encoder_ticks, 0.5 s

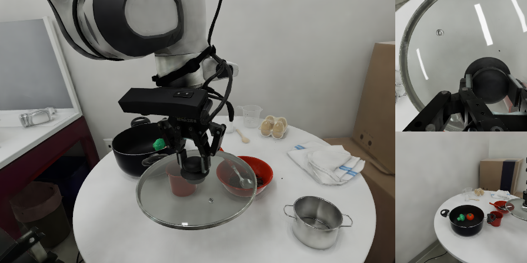R joints -14 8 -4 -144 -2 151 -20, 441 -146 201, -2 -2 -100, -8 100 -1, 45. Camera 141 -357 456, 75 49 -44, 51 -86 -8
1886,2137,2004,411,2021,3770,1815,45

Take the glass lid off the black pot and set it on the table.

1835,2176,1991,374,2063,3860,1707,4
